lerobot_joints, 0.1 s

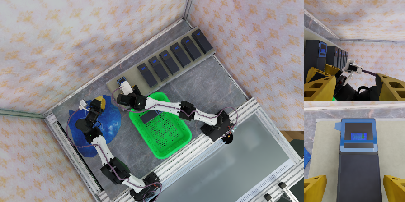R joints 38 142 132 -50 28 38, 516 -7 95, 62 -10 -78, -15 -99 1, 73. L joints 2 127 92 31 65 -87, 552 137 217, 39 -92 -5, 4 -3 100, 52. Camera 241 35 1424, 10 -9 -99, -66 -75 0
{"right_j1.pos": 37.9, "right_j2.pos": 142.5, "right_j3.pos": 132.1, "right_j4.pos": -49.9, "right_j5.pos": 27.7, "right_j6.pos": 37.9, "right_grip.pos": 79, "left_j1.pos": 1.8, "left_j2.pos": 127.2, "left_j3.pos": 91.6, "left_j4.pos": 30.9, "left_j5.pos": 65.4, "left_j6.pos": -87.1, "left_grip.pos": 56}

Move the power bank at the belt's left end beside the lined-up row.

{"right_j1.pos": 37.2, "right_j2.pos": 143.6, "right_j3.pos": 131.3, "right_j4.pos": -47.7, "right_j5.pos": 27.2, "right_j6.pos": 37.3, "right_grip.pos": 79, "left_j1.pos": 1.8, "left_j2.pos": 127.2, "left_j3.pos": 91.6, "left_j4.pos": 30.9, "left_j5.pos": 65.4, "left_j6.pos": -87.1, "left_grip.pos": 56}
